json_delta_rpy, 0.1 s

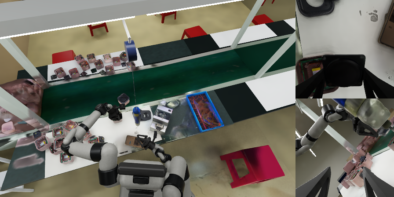R 284 62 133, 35 86 36, 66 5 -75, 47. L 437 238 124, -6 -40 -91, -95 -26 18, 52. Camera -82 -20 1304, 51 3 -86, 8 -100 2

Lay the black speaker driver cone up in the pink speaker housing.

{"right": {"position": {"x": -0.1, "y": -0.1, "z": 0.5}, "grip": 0.54}, "left": {"position": {"x": 3.2, "y": 2.5, "z": 1.7}, "rotation": {"roll": 1.8, "pitch": 0.1, "yaw": 0.3}, "grip": 0.46}}
